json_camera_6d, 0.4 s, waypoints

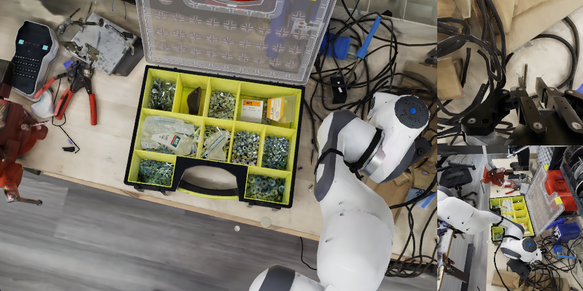R 371 4 1228, 0 21 98, -84 53 -11, 23. Camera 1247, 0 -21 -98
{"arm": {"position": [0.371, 0.004, 1.228], "rotation": [0.541, 0.822, -0.176, -0.841, 0.530, -0.109], "gripper": 0.023}}

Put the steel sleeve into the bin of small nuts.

{"arm": {"position": [0.372, 0.006, 1.261], "rotation": [0.543, 0.822, -0.172, -0.839, 0.533, -0.103], "gripper": 0.023}}
